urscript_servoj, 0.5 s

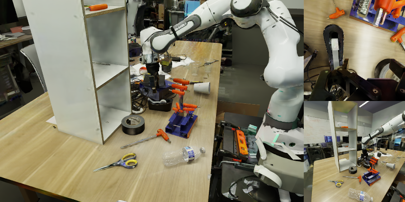R joints -51 44 45 -95 -27 113 -8, 603 -136 168, -21 12 -97, -15 98 15, 82. Camera 258 896 726, 29 -82 -50, -94 -34 0
servoj([-0.8827, 0.7640, 0.7784, -1.6531, -0.4709, 1.9679, -0.1336])
rq_move(1)

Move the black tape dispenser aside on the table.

servoj([-0.6838, 0.9550, 0.6353, -1.2678, -0.5670, 1.7298, -0.1657])
